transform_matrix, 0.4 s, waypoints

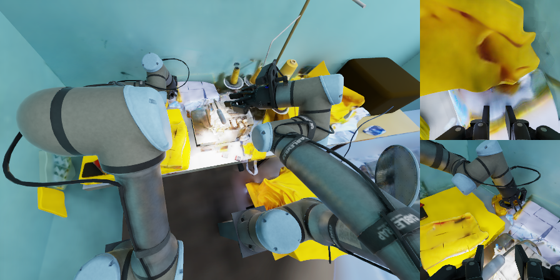R 449 -202 326, 54 63 -56, 76 -65 0, 42. L 769 -10 84, 40 -24 -88, 79 -40 47, 22. Camera 69 4 740, 46 -19 -86, -22 -97 10
right matrix: 0.365 0.760 0.538 0.449 0.430 -0.650 0.626 -0.202 0.826 0.003 -0.564 0.326; gripper: 0.042
left matrix: 0.467 0.789 0.398 0.769 0.883 -0.401 -0.243 -0.010 -0.032 0.466 -0.884 0.084; gripper: 0.022

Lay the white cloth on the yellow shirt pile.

left matrix: 0.467 0.796 0.385 0.764 0.884 -0.402 -0.240 -0.009 -0.037 0.453 -0.891 0.080; gripper: 0.000
